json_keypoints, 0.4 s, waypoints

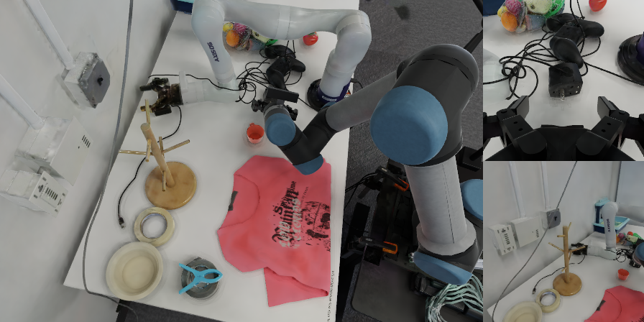R 543 -284 94, 14 -74 -65, -99 -5 -15, 85. Camera 500 403 1026, 10 -44 -89, -98 -22 0
{"arm": {"points": [526.9, -194.9, 172.6, 595.1, -281.4, 101.8, 491.6, -287.0, 86.4]}}

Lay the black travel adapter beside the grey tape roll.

{"arm": {"points": [529.7, -267.9, 125.0, 604.1, -344.6, 49.3, 501.2, -356.8, 33.2]}}
